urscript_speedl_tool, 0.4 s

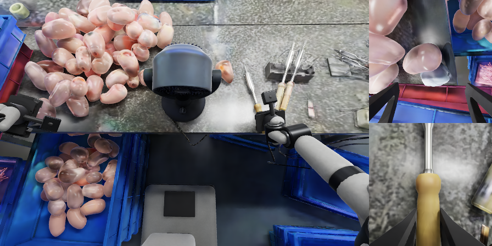R 296 683 268, 0 81 59, 98 -11 15, 25. L -518 543 212, -31 91 26, -28 17 -94, 75. Camera 705, -2 94 33, 100 2 0

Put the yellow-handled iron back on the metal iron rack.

speedl(in_tool([0.049, 0.012, -0.065, 0.00, 0.00, 0.00]), a=5) # right
rq_move(227) # right
speedl(in_tool([0.000, 0.000, 0.000, 0.00, 0.00, 0.00]), a=5) # left
rq_move(40) # left
